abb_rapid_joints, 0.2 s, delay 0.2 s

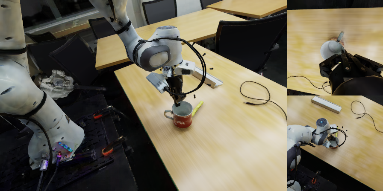R joints 10 28 -14 -134 -4 161 1, 508 -58 103, -1 -13 -99, 1 99 -13, 5. Camera 240 -487 628, 20 72 -66, 89 -41 -18
MoveAbsJ [10.3,28.1,-14.1,-134.0,-4.3,160.8,1.1], vmax, fine, tool0;
g_MoveTo 5.1;

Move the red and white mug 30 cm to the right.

MoveAbsJ [-8.6,25.6,-10.5,-136.2,-8.9,165.8,-29.3], vmax, fine, tool0;
g_MoveTo 0.0;
